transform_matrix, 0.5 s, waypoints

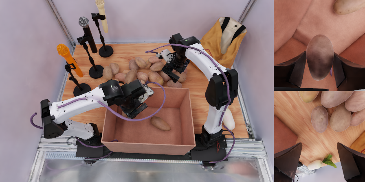R 338 -161 151, 11 15 -98, 85 -53 2, 87. L 105 92 182, 20 -26 -94, -81 -58 -1, 60. Camera -200 15 947, 48 6 -88, 3 -100 -5
right matrix: 0.521 0.846 0.112 0.338 0.834 -0.533 0.147 -0.161 0.184 0.017 -0.983 0.151; gripper: 0.087
left matrix: 0.545 -0.814 0.202 0.105 -0.770 -0.581 -0.265 0.092 0.333 -0.011 -0.943 0.182; gripper: 0.060

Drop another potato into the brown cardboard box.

right matrix: 0.529 0.832 0.166 0.340 0.792 -0.554 0.255 -0.160 0.304 -0.004 -0.953 0.077; gripper: 0.073
left gripper: 0.083
